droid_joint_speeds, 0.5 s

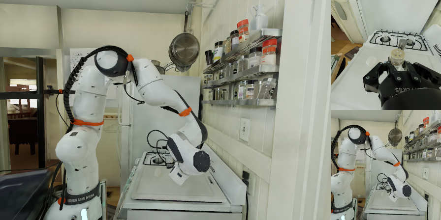R joints -8 10 -18 -141 66 108 29, 446 8 141, 20 85 -49, 97 -23 1, 36. Camera 79 -596 510, 43 90 -7, 90 -43 5

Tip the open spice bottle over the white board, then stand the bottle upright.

[0.00, 0.00, 0.00, 0.00, 0.00, 0.01, -0.01, 1.00]
